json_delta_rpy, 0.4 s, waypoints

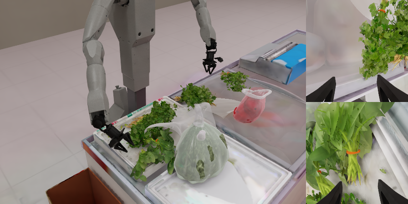R 684 -606 75, 70 34 -63, -32 -63 -70, 50. L 479 331 109, 41 -54 -73, -8 -82 56, 55. Base. Camera 1539 -1218 1082, -61 56 -56, 68 74 0

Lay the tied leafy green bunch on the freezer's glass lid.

{"right": {"position": {"x": 36.8, "y": 32.3, "z": -19.9}, "rotation": {"roll": 1.0, "pitch": -0.2, "yaw": 0.6}, "grip": 0.55}, "left": {"position": {"x": -1.2, "y": -3.6, "z": 0.0}, "rotation": {"roll": -0.1, "pitch": 0.1, "yaw": -0.4}, "grip": 0.62}, "base": {"forward": 0.0, "left": 0.0, "turn_left": -0.1}}
